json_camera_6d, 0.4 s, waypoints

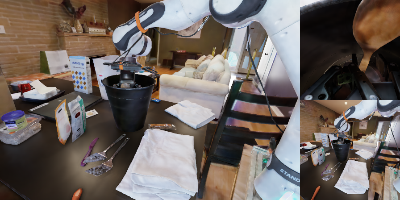R -116 14 722, -3 100 -3, -100 -3 0, 38. Camera 487, 4 -92 -40
{"arm": {"position": [-0.116, 0.014, 0.722], "rotation": [0.003, -0.033, -0.999, -1.000, -0.029, -0.002], "gripper": 0.038}}

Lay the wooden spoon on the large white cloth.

{"arm": {"position": [-0.114, 0.018, 0.722], "rotation": [0.022, -0.023, -0.999, -0.999, -0.050, -0.021], "gripper": 0.038}}
